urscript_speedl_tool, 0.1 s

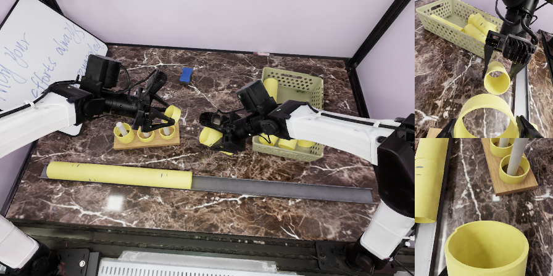R 34 636 319, -71 70 2, 8 5 100, 52. L -92 546 347, 89 46 5, 20 -30 -93, 52. Camera 724, 2 89 46, 100 -2 0

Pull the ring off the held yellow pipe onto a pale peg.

speedl(in_tool([-0.032, -0.118, -0.003, 0.01, -0.70, -0.01]), a=5) # right
rq_move(223) # right
speedl(in_tool([-0.067, -0.053, -0.030, 0.26, -0.63, -0.02]), a=5) # left
rq_move(223) # left
